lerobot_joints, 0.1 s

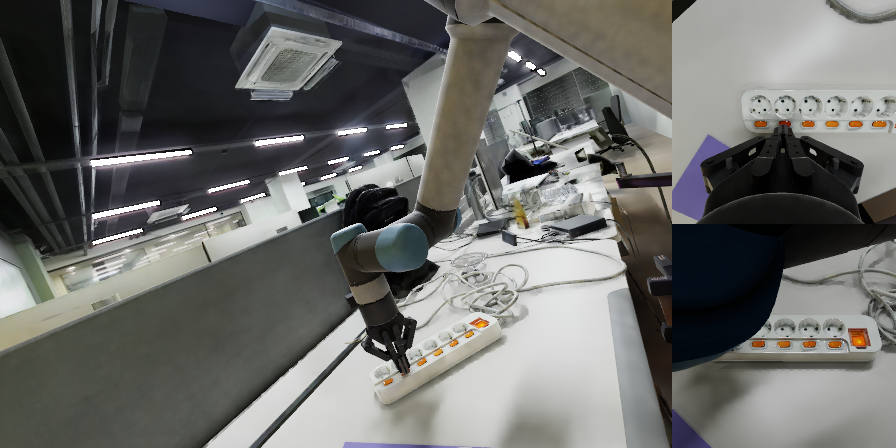R joints -191 -62 114 -141 -90 22, 555 30 61, -1 0 -100, -54 -84 1, 1. Camera 181 413 407, 72 -69 -5, -66 -65 -38
{"j1.pos": -190.8, "j2.pos": -62.1, "j3.pos": 113.9, "j4.pos": -141.4, "j5.pos": -90.2, "j6.pos": 21.8, "grip.pos": 1}

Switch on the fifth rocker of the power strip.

{"j1.pos": -189.8, "j2.pos": -60.8, "j3.pos": 113.1, "j4.pos": -142.0, "j5.pos": -90.1, "j6.pos": 22.6, "grip.pos": 0}
